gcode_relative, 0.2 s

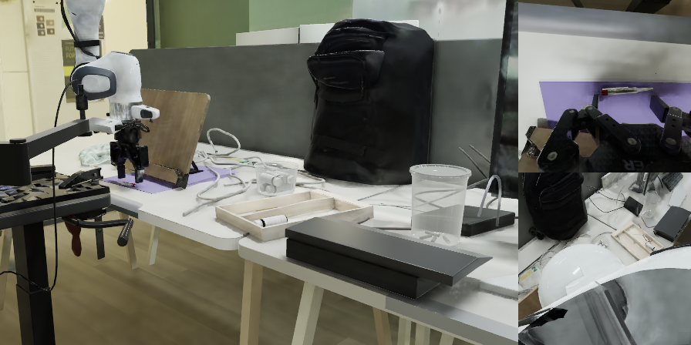R 344 -162 16, 0 0 -100, -5 100 0, 80. Camera -435 -1421 337, 70 68 -21, 70 -72 0

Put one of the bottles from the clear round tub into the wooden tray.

G91 G1 X0.4 Y-1.8 Z27.0 A0.0 B-0.1 C-2.9 S80.1
